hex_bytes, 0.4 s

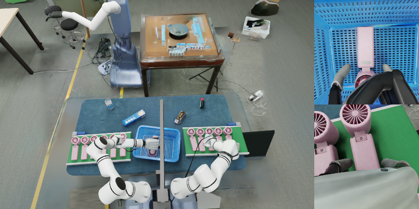R 546 1339 489, 7 77 63, 97 8 -21, 56, tips -1 89 130, -12 132 155, -14 79 84, -31 80 76, -48 86 70. L -53 1306 475, 4 98 19, 99 -1 -17, 65, tips 18 80 135, 33 140 146, 27 79 92, 41 82 80, 57 89 63. Camera 1394, -2 84 54, 100 2 0

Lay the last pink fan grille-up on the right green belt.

8297F47B680381680667A800800800800800800800800800800800800800800800800800800800800800539800800800800800800800800800800800800800800800
